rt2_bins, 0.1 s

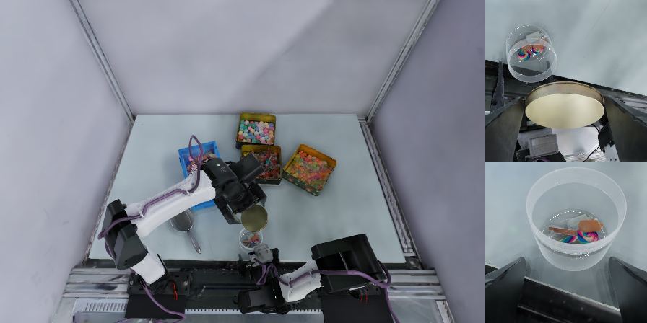R 96 0 24, 92 30 -25, 31 -95 0, 84. L 180 13 183, 20 -21 -96, 51 -81 28, 83. Camera -159 30 951, 56 0 -83, 0 -100 0

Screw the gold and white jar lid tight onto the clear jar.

0 128 128 128 127 128 128 1 127 129 127 136 134 137 62
